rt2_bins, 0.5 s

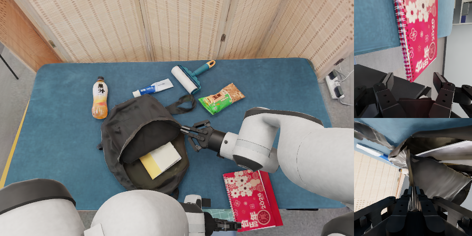R 487 -20 126, 41 86 -30, -91 36 -19, 6. L 164 -185 38, -2 -83 -56, -1 -56 83, 66. Camera 220 -11 863, 39 3 -92, 3 -100 -2

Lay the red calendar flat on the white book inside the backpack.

0 128 128 128 128 128 128 166 128 128 128 128 128 128 58
